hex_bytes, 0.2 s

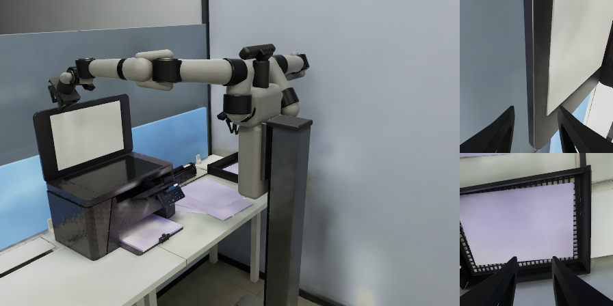R 23 591 1937, -7 100 -6, -68 -1 74, 31. L -612 321 1382, -54 74 40, 60 67 -43, 39. Base. Camera 836, 0 34 94, 100 0 0

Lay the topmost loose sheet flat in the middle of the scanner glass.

800800800800800800A5F8BE8896BE77F8247BA8D5800800800
